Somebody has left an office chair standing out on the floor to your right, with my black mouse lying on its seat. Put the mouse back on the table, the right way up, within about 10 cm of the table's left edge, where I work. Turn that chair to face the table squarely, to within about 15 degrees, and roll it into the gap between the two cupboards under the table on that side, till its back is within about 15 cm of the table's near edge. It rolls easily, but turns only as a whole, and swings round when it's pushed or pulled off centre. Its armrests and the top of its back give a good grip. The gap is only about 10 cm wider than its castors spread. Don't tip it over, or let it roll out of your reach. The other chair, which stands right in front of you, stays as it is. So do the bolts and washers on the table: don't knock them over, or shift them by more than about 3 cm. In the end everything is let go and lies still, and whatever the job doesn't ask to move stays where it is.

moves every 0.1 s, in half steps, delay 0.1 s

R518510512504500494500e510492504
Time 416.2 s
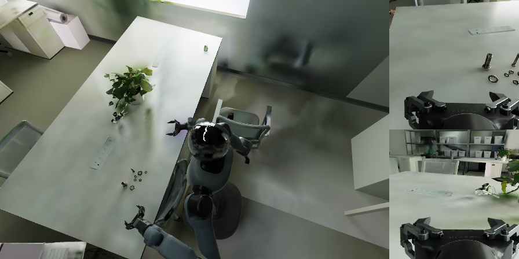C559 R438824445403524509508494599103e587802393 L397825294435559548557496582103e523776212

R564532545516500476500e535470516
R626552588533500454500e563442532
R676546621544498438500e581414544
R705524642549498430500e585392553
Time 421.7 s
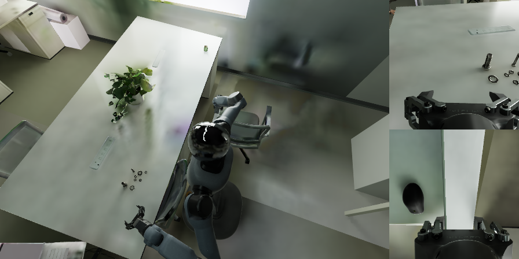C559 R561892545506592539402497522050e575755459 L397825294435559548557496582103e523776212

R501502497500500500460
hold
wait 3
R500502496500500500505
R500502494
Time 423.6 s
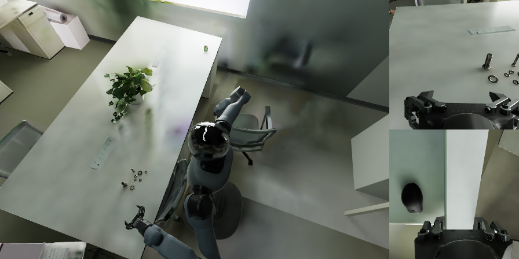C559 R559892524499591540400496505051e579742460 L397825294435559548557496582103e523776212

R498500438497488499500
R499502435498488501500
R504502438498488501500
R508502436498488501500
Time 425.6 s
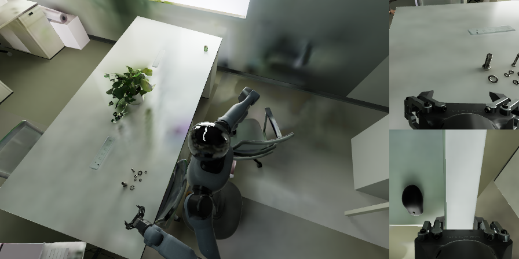C559 R569892486488592538402496479050e590734453 L397825294435559548557496582103e523776212

R496502512499498498500
R494500518
R492498518e503502497
R492498518e505502496
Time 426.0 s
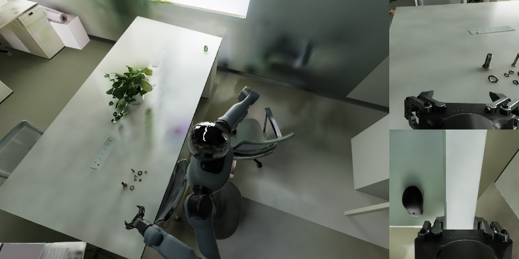C559 R569892485489592537402497479050e589734453 L397825294435559548557496582103e523776212

R492498518
R494498516
R493498514
R493498514
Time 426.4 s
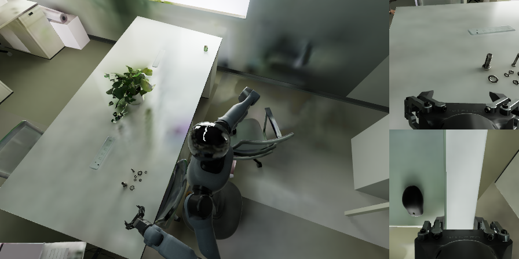C559 R569893486489592537402497479050e590734452 L397825294435559548557496582103e523776212

R495498513
R495498513
R495498513
R495498513
R495498513
R495498513
R495498513
R495498513
R496498510
R497498508
R503498503503496501500
R508498494
R519498483500494500500
R528498473500494500500
R547500457499492498500e527496476
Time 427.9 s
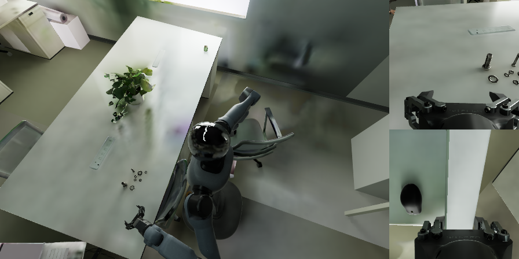C559 R569892486487592537403496476051e591734452 L397825294435559548557496582103e523776212

R500500500500500500500
R500500500500500500505
R493498505
R493496505
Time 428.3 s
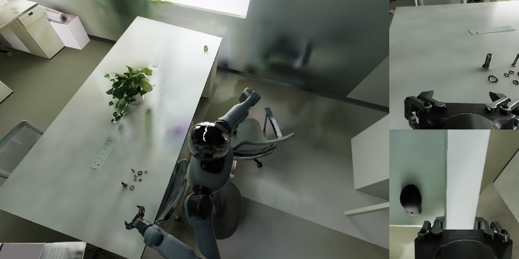C559 R569893486487592537403496476051e591735452 L397825294435559548557496582103e523776212

R486498512
R486498512
R488498512
R487498510
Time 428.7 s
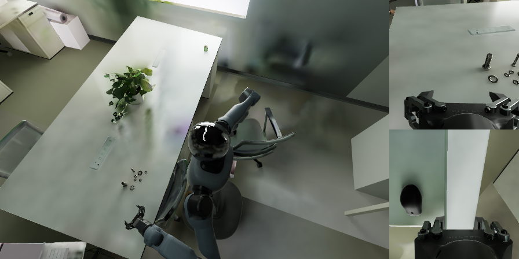C559 R569893486487592537403496477051e591735452 L397825294435559548557496582103e523776212

R487498510
R492498506
R494496502502498499500
R498496496502496499500
R501498493
R500500500500500500500
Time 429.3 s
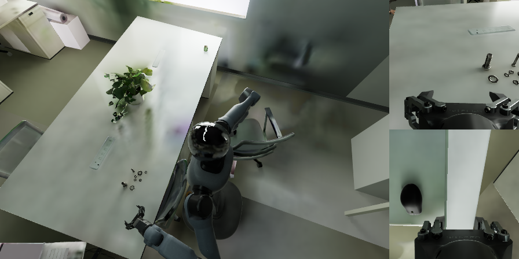C559 R569893486487592537403496476051e591735452 L397825294435559548557496582103e523776212

hold
R494496507
R494496507
R493496505
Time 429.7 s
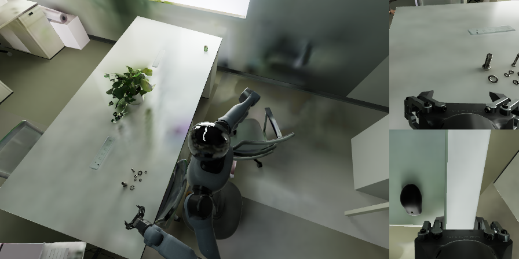C559 R569894486488592537403496476051e591735452 L397825294435559548557496582103e523776212

R493496505
R493498505
R493498505503498501514
R493498505503498501513
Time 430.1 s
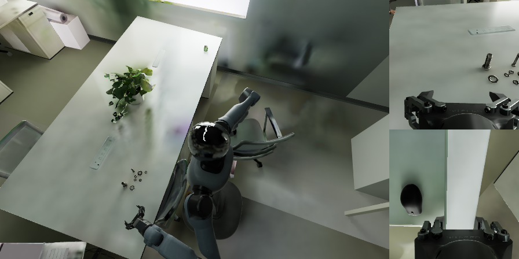C559 R569893487488592537403497476052e591735452 L397825294435559548557496582103e523776212

R497500499500500500509
hold
hold
hold
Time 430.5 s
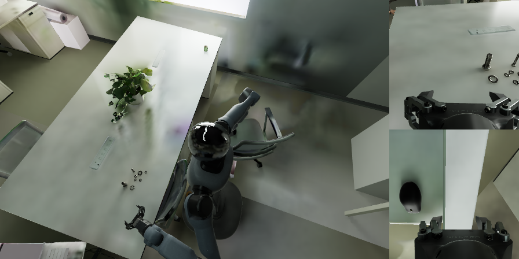C559 R568893487487592538403496476062e591735452 L397825294435559548557496582103e523776212

hold
R502490495500504500500
R504480494500508500500
R500484496500506500460
R501494497500502500460
R498500501501500502460
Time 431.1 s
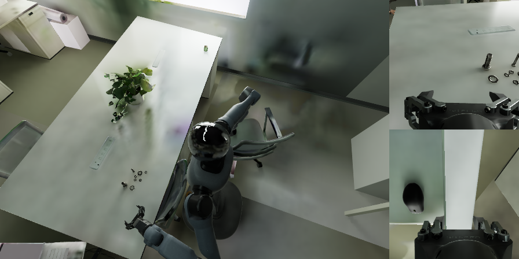C559 R569891486489592538402497479051e591733452 L397825294435559548557496582103e523776212

R496500500501500502460
R496500500501500502460
R496500500501500502460
hold
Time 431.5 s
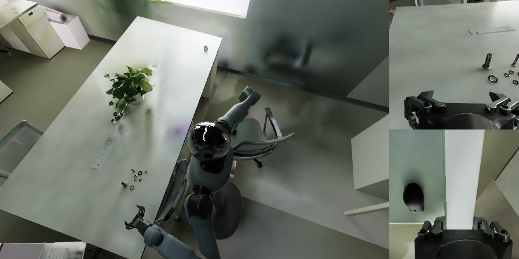C559 R569891486489592539402497480050e591733452 L397825294435559548557496582103e523776212

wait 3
R499500498498500501506
R500500496
R505500491497498499500
R510500487
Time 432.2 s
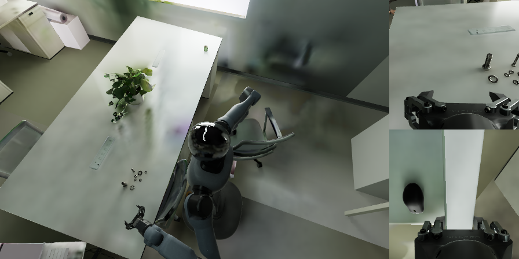C559 R569891486489592538402496479050e591733452 L397825294435559548557496582103e523776212

R516500480499496498500
R522500476499496498500
R532500467499496498500e523496477
R539500464499496498500e528496473
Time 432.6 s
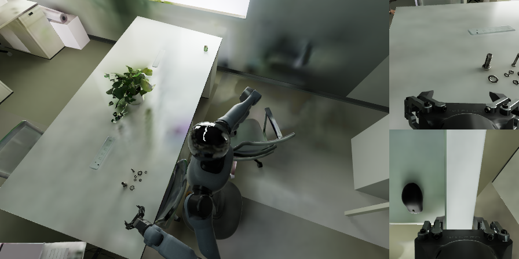C559 R569890483486592538403495476050e592732451 L397825294435559548557496582103e523776212

R500500500500500500500
R500500500
R494498507
R488500514
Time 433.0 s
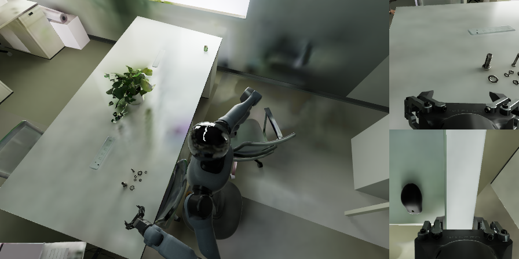C559 R569891482485592537403495476050e592733451 L397825294435559548557496582103e523776212

R488500514
R488498514
R490498513
R489498511
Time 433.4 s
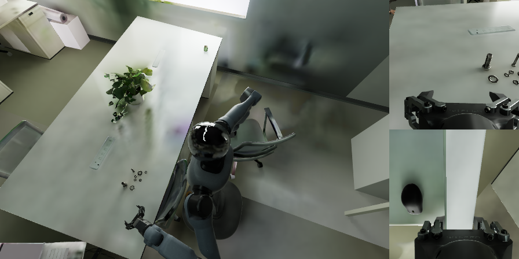C559 R569891482486592537403495476050e592733451 L397825294435559548557496582103e523776212

R489498511
R493498509502502499508
R494498507501504497500
R502498499
R508498492500498500500
R517498484
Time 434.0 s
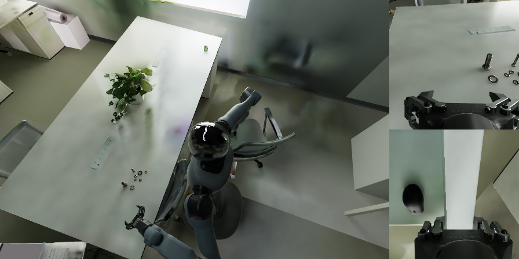C559 R569891483487592537403496477050e592733451 L397825294435559548557496582103e523776212

R529500475499498498500e523498477
R549500458498496496500e532496467
R570502445498498496500
R571504453498500494500
